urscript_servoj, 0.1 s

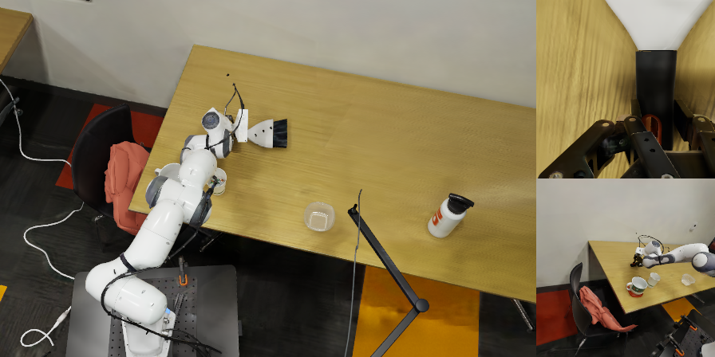R joints -31 76 13 -58 -32 157 -87, 790 -319 25, 38 -21 -90, -91 9 -41, 36. Camera -403 -391 1928, 45 -3 -89, -7 -100 0
servoj([-0.5380, 1.3229, 0.2351, -1.0139, -0.5574, 2.7444, -1.5151])
rq_move(150)

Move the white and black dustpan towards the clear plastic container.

servoj([-0.5672, 1.1508, 0.2322, -1.2157, -0.5707, 2.7683, -1.4812])
rq_move(255)
